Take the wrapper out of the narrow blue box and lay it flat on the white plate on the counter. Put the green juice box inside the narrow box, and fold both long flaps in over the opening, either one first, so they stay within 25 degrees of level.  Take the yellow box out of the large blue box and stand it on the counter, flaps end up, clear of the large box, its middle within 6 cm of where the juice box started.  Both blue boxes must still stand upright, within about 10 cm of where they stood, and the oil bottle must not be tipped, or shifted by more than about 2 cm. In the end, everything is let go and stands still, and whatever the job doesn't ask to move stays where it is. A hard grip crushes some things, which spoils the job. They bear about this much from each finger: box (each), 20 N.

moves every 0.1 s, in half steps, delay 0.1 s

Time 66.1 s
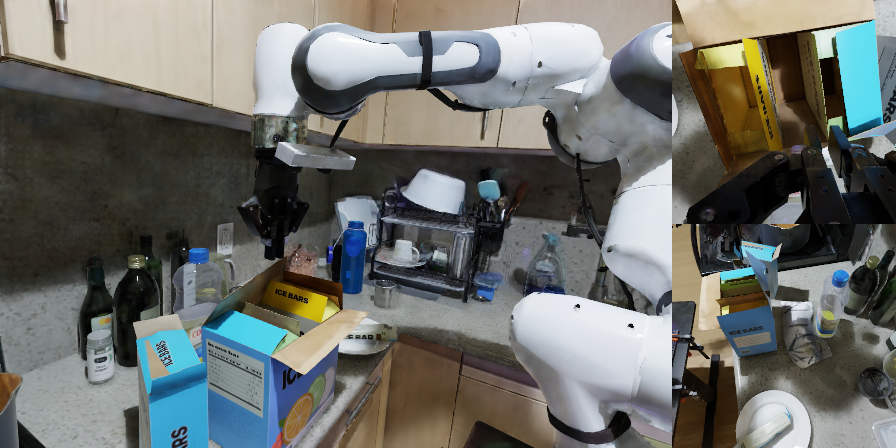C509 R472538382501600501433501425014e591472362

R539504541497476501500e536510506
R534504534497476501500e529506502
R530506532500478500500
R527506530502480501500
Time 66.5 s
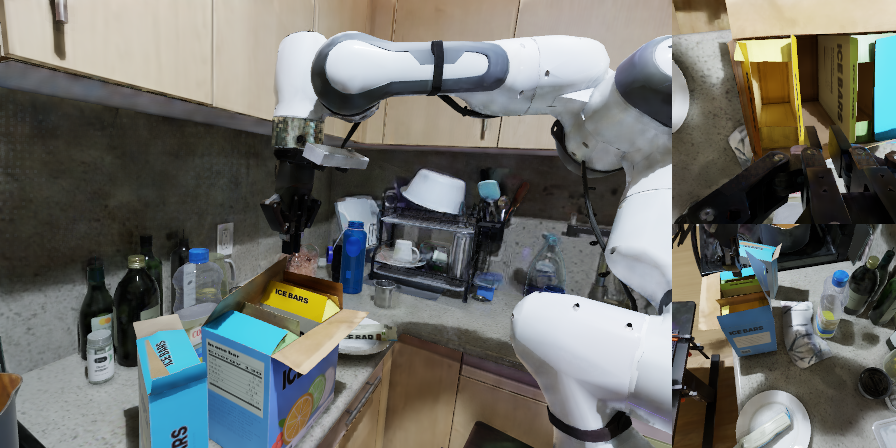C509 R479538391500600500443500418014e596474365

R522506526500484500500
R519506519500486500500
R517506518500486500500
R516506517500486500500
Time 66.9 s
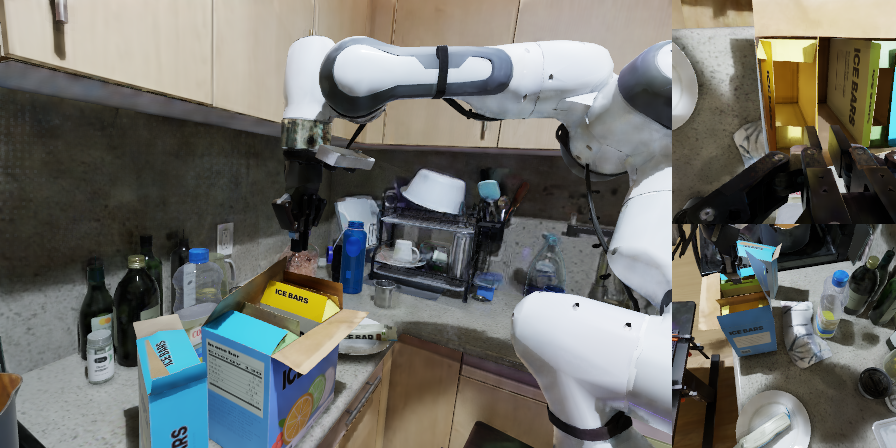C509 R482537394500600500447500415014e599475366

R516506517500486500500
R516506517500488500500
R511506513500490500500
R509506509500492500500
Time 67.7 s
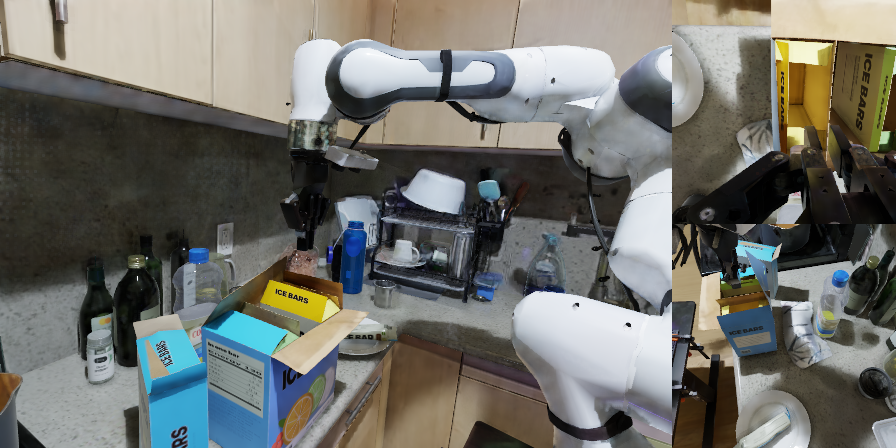C509 R484537397500600500451500413014e600476367

R503506504
R501504503
hold
R494500499
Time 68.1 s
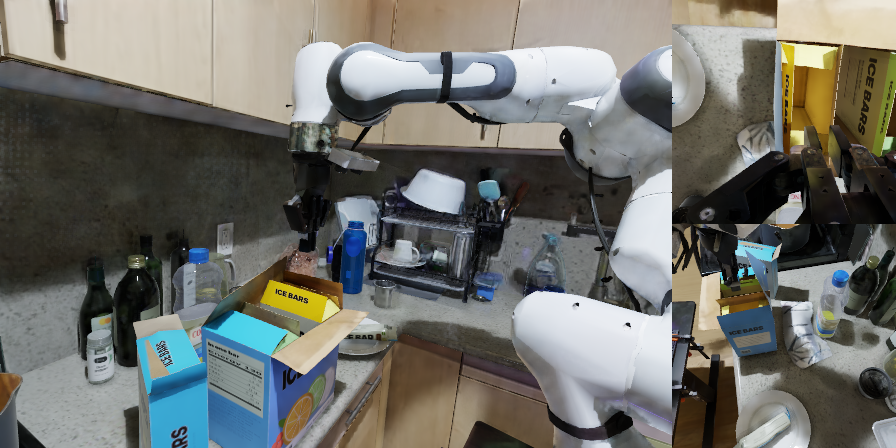C509 R485538398501600500453500412014e601476367

R494498499
R494500499
hold
hold
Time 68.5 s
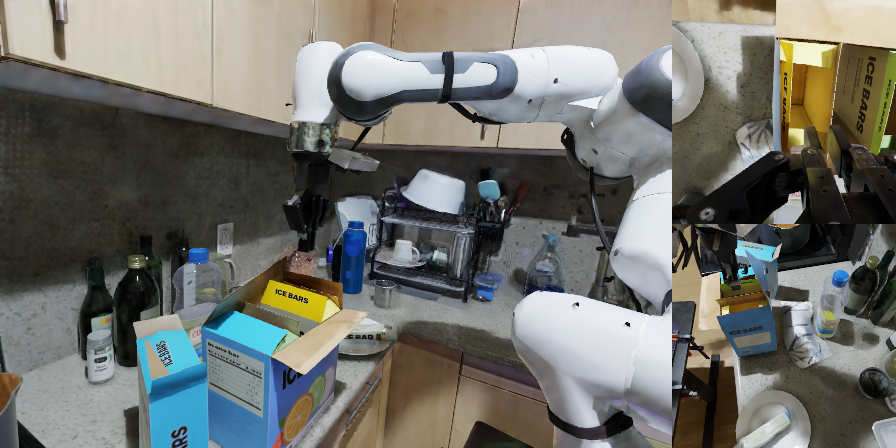C509 R485538397500600500454500411014e601476366

hold
hold
hold
hold
hold
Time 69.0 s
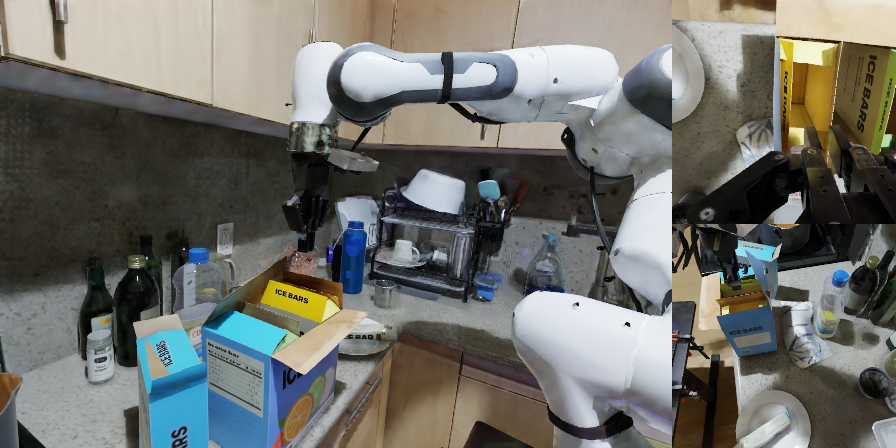C509 R485538397500600501453500412014e601476366

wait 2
R504526502498502499500
R504554505498504499500
R506576506
R506586506500506500500
R505584503
R503580499
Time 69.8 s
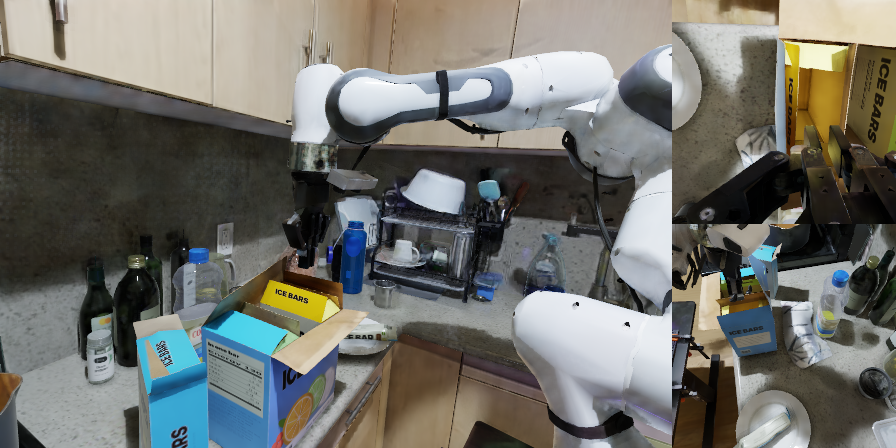C509 R485548398500600500452500412014e601476366

R509556512
R517534527e506502501
R522516539e510502499
R525508547
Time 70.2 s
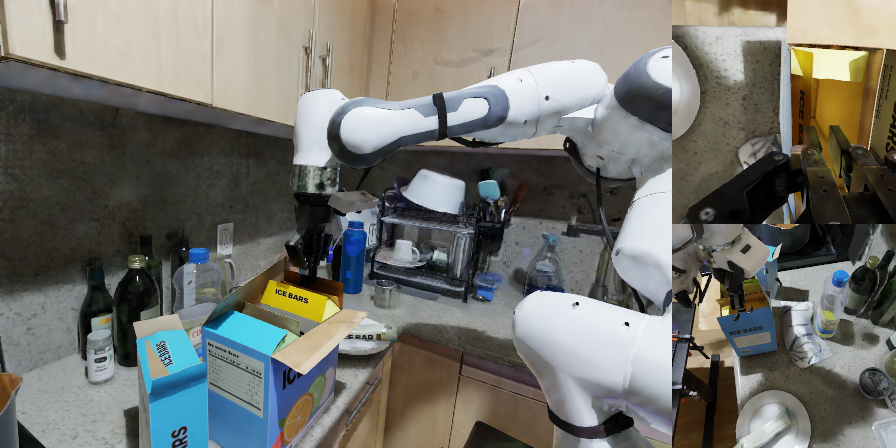C509 R487556400500600500451500413014e602476367

R518506535
R509504521
R487482491
R471462469
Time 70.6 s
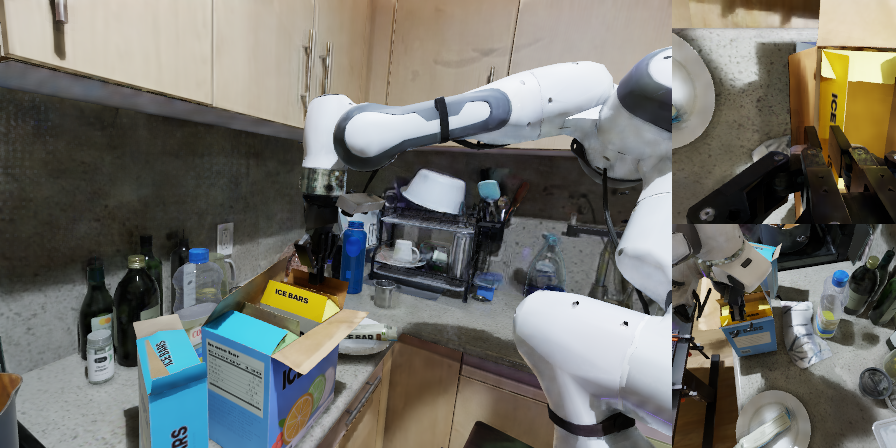C509 R490557405500600500450500414014e604476366

R452458447
R439460431
R452472442
R446482444497502494516
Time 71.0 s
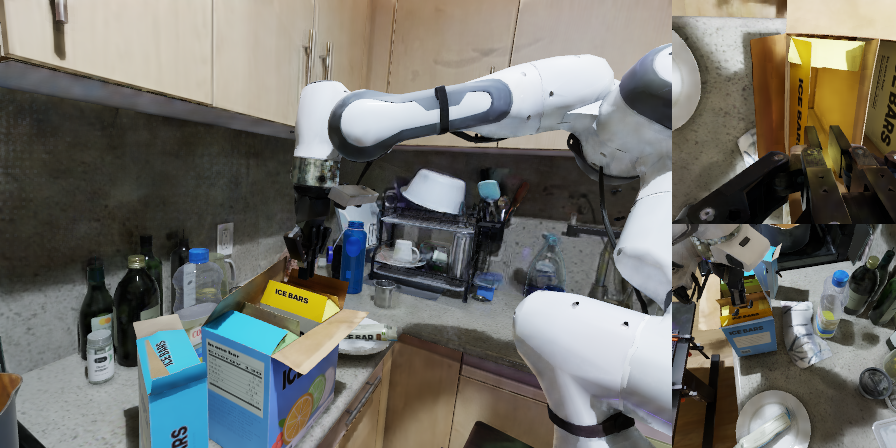C509 R484552399498600501452500412014e601475365

R439486444497502494516
R450488457496502495514
R449486477e440480481
R449482498e435480477
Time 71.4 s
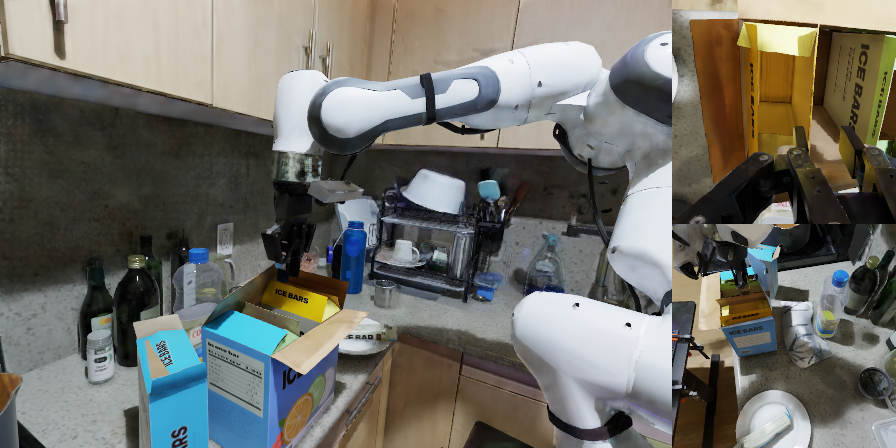C509 R477551392499600501453501412030e594473363

R443480513
R437480520
R436484522
R438486523
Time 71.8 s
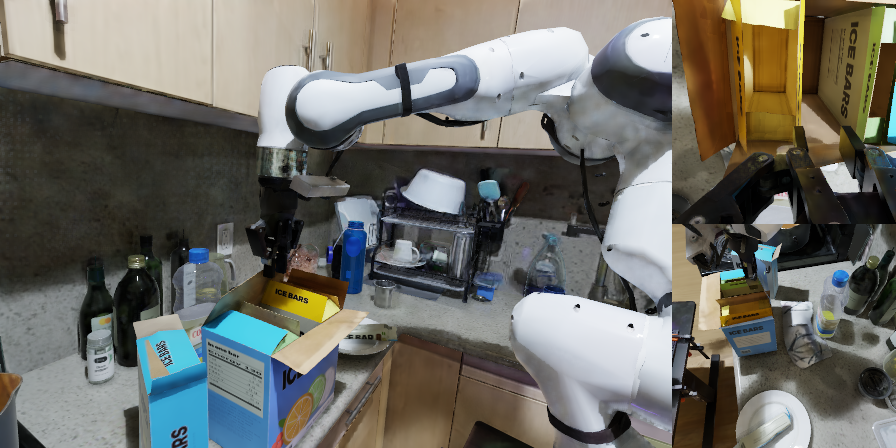C509 R470550393499600500451500413030e586471360

R439490524
R440492522
R442494523
R443494522
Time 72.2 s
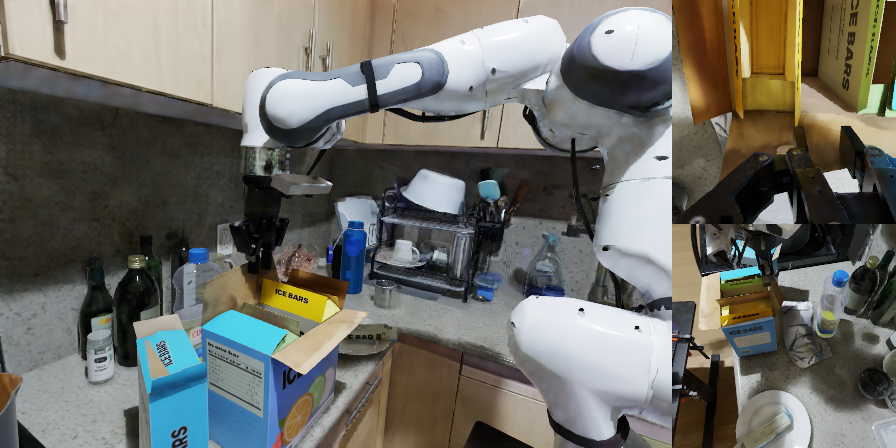C509 R463550398500600500451499413030e576470358

R458492511
R474492502
R487494495
R495496493
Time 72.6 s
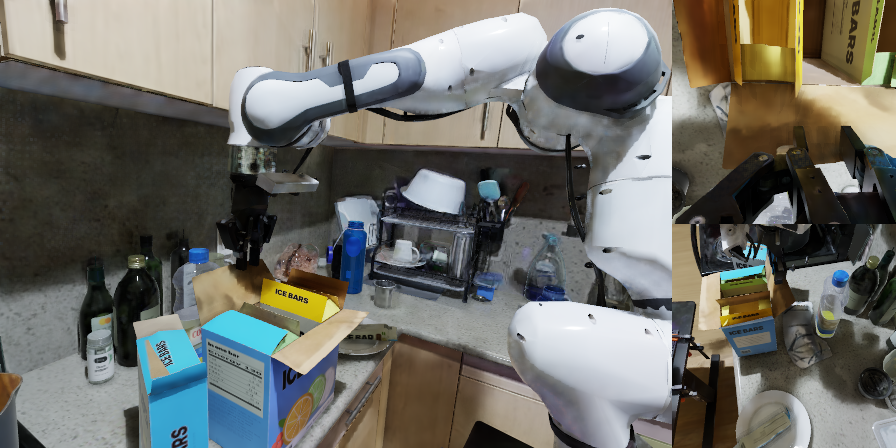C509 R457549401499600502451501413030e570470357

R520494488
R544492481
R569490478e552482467
R585496478
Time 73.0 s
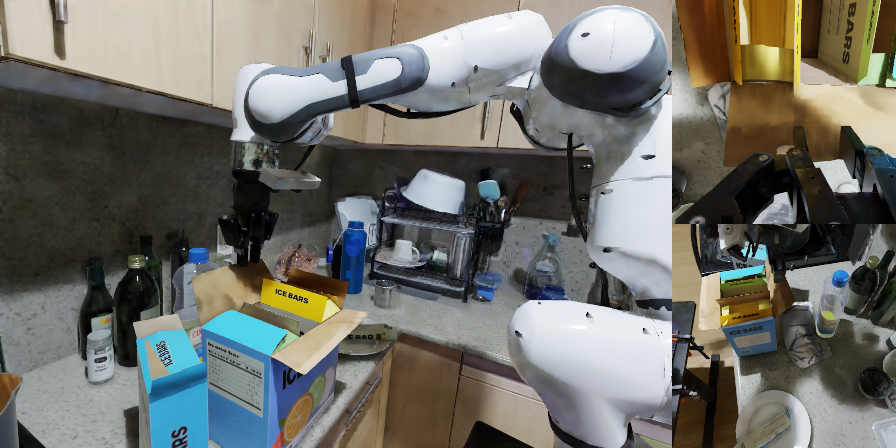C509 R458547400498600501451499413030e572470356

R593506471
R594508464
R596504456
R597498450
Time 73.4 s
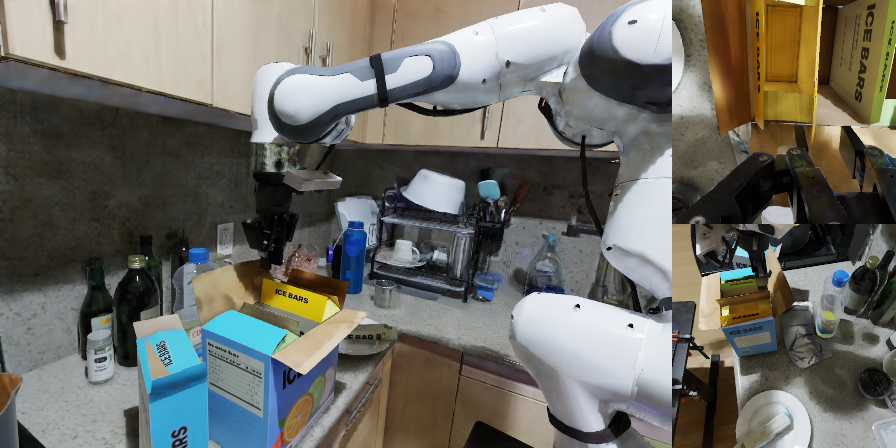C509 R470548398502600502452503412030e581468354

R572494459495502504500
R547492468494502506500
R526516478497502505500
R516544483
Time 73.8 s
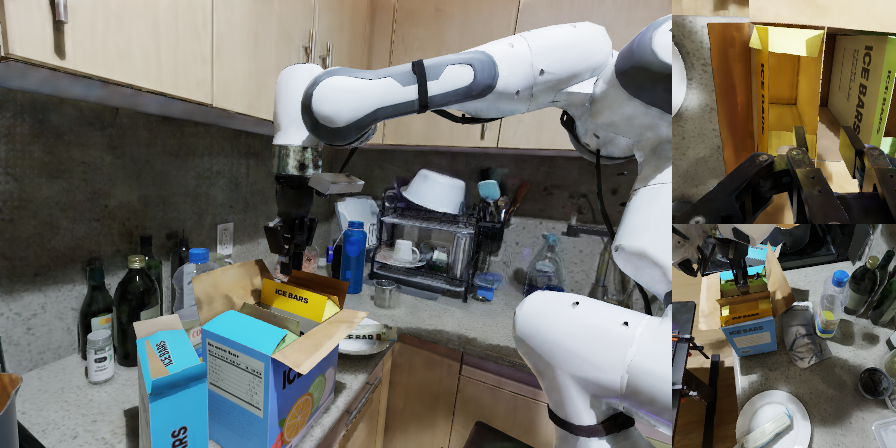C509 R479548394501600501452501412030e593470358

R510566485
R504578488e499498497
R500578491e494496494
R500574496
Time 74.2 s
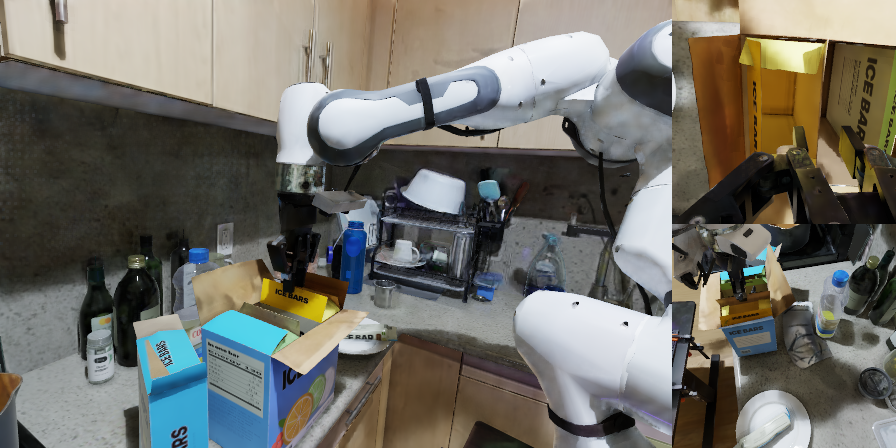C509 R481557392501600499452500412030e594471359

R497570496
R497568496
R490548485502502501484
R481528472502500501484
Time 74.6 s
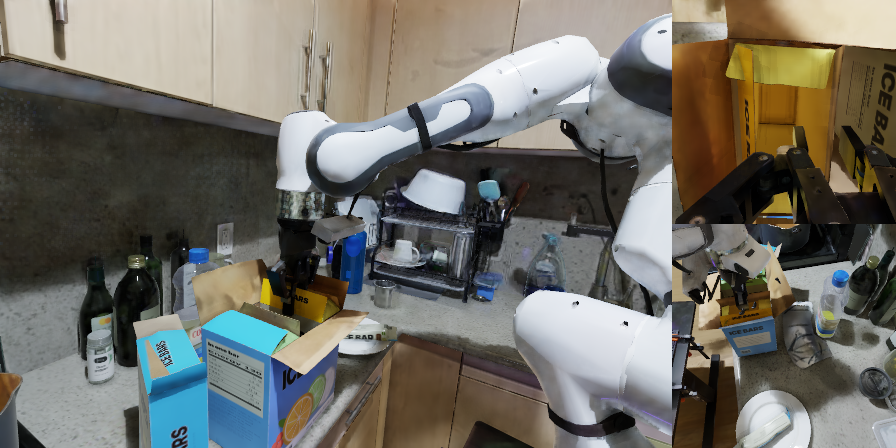C509 R481568392501600500451500413029e592470358

R473510462499500502486
R467500455
R468498453
R469496452
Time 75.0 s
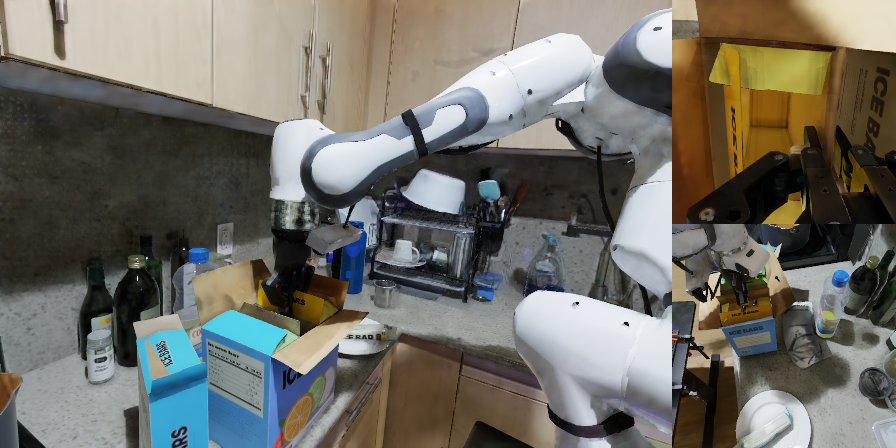C509 R479570388501600500453501412014e590469357

R474496463
R480496473
R491472488
R495448497
